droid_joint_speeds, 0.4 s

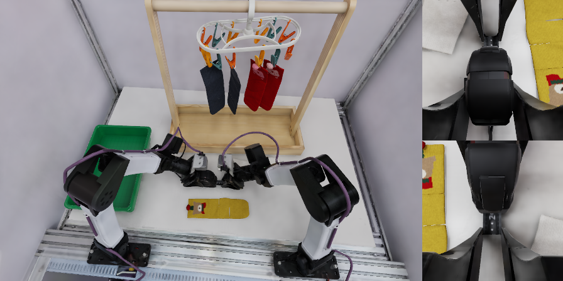R joints 28 108 45 10 -47 -43, 278 -32 19, 2 85 -53, 100 -3 0, 21. L joints -25 106 49 -3 52 52, 281 49 40, -4 -85 -52, -100 4 1, 43. Camera -107 -13 889, 56 4 -83, 6 -100 -1

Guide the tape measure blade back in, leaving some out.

[0.00, 0.00, -0.01, 0.02, -0.01, 0.01, 1.00, 0.00, 0.00, 0.00, 0.00, 0.00, 0.00, 1.00]
